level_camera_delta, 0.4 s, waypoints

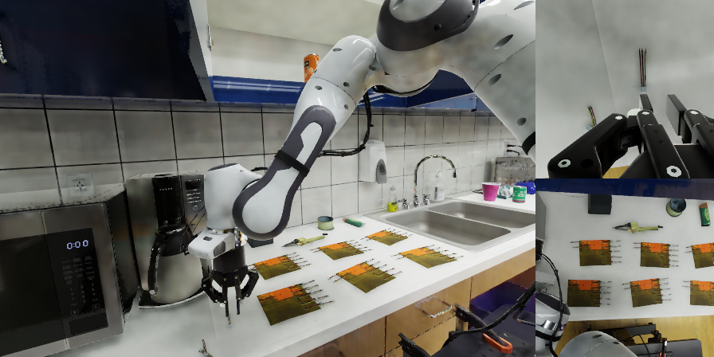R -105 374 474, -1 100 1, 98 1 21, 20. Camera 424, -1 13 99, 100 5 0

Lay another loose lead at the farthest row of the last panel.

R494504497499496499499
